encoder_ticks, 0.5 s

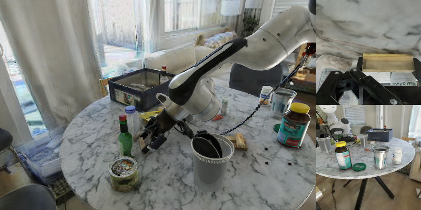R joints -42 61 52 -115 10 173 -90, 658 182 16, 30 64 -71, -91 42 -1, 76. Camera 122 503 499, 72 -53 -45, -61 -79 -3
1574,2741,2638,743,2164,4022,1019,76

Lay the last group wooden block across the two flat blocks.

1588,2509,2567,617,2174,3972,1162,35
